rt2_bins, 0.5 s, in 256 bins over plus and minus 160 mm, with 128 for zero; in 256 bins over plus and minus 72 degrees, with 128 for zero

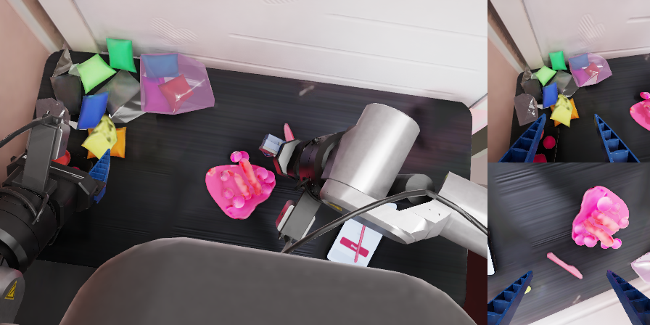R 327 -73 81, 14 20 -97, 23 94 23, 100. L 287 249 149, 75 -12 -65, -15 -99 1, 64. Camera 140 -14 941, 20 3 -98, 16 -99 0

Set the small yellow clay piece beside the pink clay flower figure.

0 145 90 122 132 152 71 0 128 128 128 128 128 128 91
